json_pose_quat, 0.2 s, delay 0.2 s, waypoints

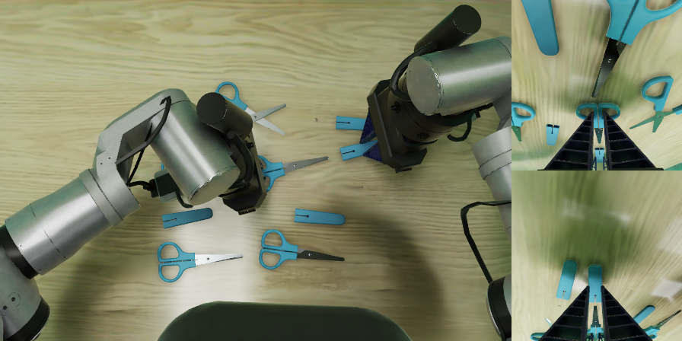R 398 -161 18, -5 20 -98, -97 -26 -1, 17. L 355 -6 13, 7 -25 -97, 97 26 0, 15. Camera 137 -8 1136, 19 1 -98, 3 -100 0
{"right": {"position": [0.398, -0.161, 0.018], "rotation": [0.067, -0.790, 0.604, 0.081], "gripper": 0.017}, "left": {"position": [0.355, -0.006, 0.013], "rotation": [0.103, 0.602, 0.788, -0.078], "gripper": 0.015}}

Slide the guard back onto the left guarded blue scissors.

{"right": {"position": [0.392, -0.149, 0.014], "rotation": [0.066, -0.791, 0.603, 0.082], "gripper": 0.000}, "left": {"rotation": [0.101, 0.607, 0.784, -0.079], "gripper": 0.014}}
